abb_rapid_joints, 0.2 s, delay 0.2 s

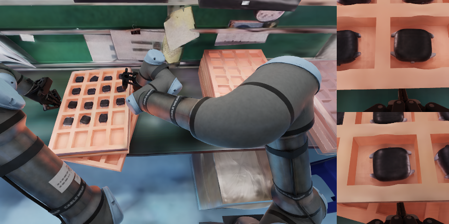R joints -50 -129 -86 -39 110 -49, 602 153 70, -3 43 -90, 100 4 -1, 0. L joints -49 -123 -90 -74 70 131, 590 516 56, 2 -44 -90, -100 -5 1, 0. Camera 82 -2 768, 54 -3 -84, -4 -100 2
T_ROB_R: MoveAbsJ [-49.7,-129.2,-85.9,-39.1,110.1,-49.5], vmax, fine, tool0;
T_ROB_R: g_MoveTo 0.0;
T_ROB_L: MoveAbsJ [-49.2,-123.0,-89.6,-74.0,70.2,130.5], vmax, fine, tool0;
T_ROB_L: g_MoveTo 0.0;

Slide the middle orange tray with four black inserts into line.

T_ROB_R: MoveAbsJ [-48.6,-126.2,-90.8,-35.0,109.1,-45.2], vmax, fine, tool0;
T_ROB_L: MoveAbsJ [-50.4,-123.0,-88.3,-76.2,70.4,133.0], vmax, fine, tool0;
T_ROB_L: g_MoveTo 0.3;
